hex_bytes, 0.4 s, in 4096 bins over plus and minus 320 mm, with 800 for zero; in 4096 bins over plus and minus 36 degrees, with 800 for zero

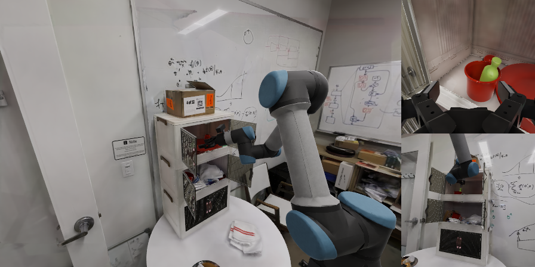R 9 351 905, -86 35 38, 39 -3 92, 85. Camera 1016, 0 30 95, 100 1 0

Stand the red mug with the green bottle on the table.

80080F80D7FB80D7EF008
